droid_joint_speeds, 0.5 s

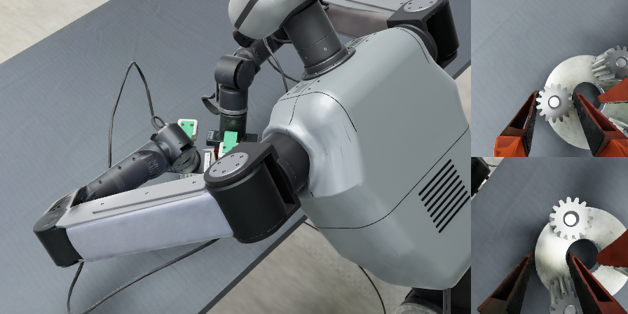R joints 14 155 -59 -18 -75 -30, 269 -27 41, -22 31 -93, 81 59 0, 44. L joints -8 149 -51 56 73 -46, 340 39 40, 30 -41 -86, -80 -60 0, 49. Camera -390 706 1218, 43 -49 -76, -75 -66 0

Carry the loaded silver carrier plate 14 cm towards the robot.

[-0.20, 0.01, 0.32, -0.25, -0.15, 0.30, 1.00, 0.25, -0.01, 0.30, 0.25, 0.29, -0.10, 0.94]
